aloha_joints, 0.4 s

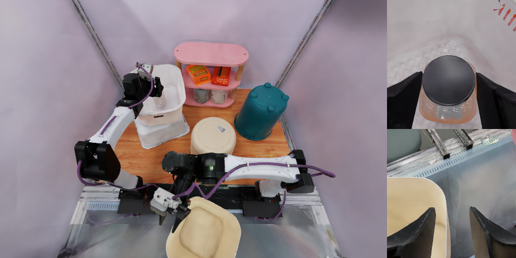R joints 88 91 86 -26 -64 -25, -130 95 321, -89 40 -23, 42 90 -6, 41. L joints -6 88 72 2 11 3, 484 225 291, 92 -29 -25, -30 -95 0, 61. Camera -112 11 859, 51 2 -86, 2 -100 -2
[-0.103, 1.535, 1.255, 0.028, 0.194, 0.052, 0.71, 1.531, 1.590, 1.494, -0.455, -1.125, -0.443, 0.48]

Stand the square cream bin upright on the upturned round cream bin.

[-0.104, 1.534, 1.254, 0.009, 0.187, 0.048, 1.00, 1.537, 1.600, 1.504, -0.473, -1.124, -0.456, 0.47]
